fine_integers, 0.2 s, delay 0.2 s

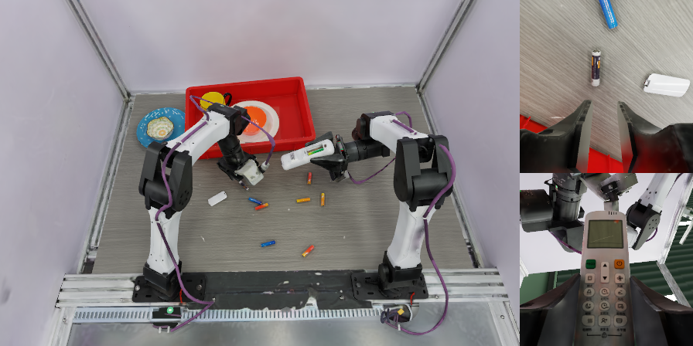R 307 -100 215, -16 98 -11, -99 -16 0, 47. L 330 119 65, -28 -22 -94, -70 72 4, 27. Camera -176 18 947, 50 3 -86, -1 -100 -4
30668,-10034,21466,-14083,12018,12682,4652,33012,11927,6519,10598,-25854,1382,2721

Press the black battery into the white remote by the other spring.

30675,-10034,21475,-14084,12015,12678,3580,33815,11114,5505,10026,-25916,1897,2784
